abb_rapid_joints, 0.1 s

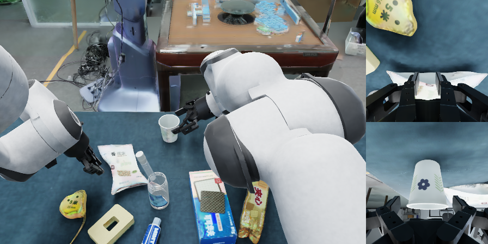R joints 23 55 -22 -80 86 115 10, 730 6 81, 12 80 -59, -99 13 -2, 85. L joints -7 16 8 -134 -39 152 -126, 535 240 85, 12 -26 -96, 90 44 0, 28. Camera 9 -23 747, 73 0 -68, 0 -100 -1
T_ROB_R: MoveAbsJ [22.9,55.0,-21.6,-80.4,85.6,115.0,10.4], vmax, fine, tool0;
T_ROB_R: g_MoveTo 84.5;
T_ROB_L: MoveAbsJ [-7.0,16.4,7.8,-133.6,-39.2,151.7,-126.1], vmax, fine, tool0;
T_ROB_L: g_MoveTo 27.7;

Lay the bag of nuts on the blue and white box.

T_ROB_R: MoveAbsJ [26.5,47.4,-25.0,-86.5,78.1,113.8,11.2], vmax, fine, tool0;
T_ROB_R: g_MoveTo 85.0;
T_ROB_L: g_MoveTo 28.3;
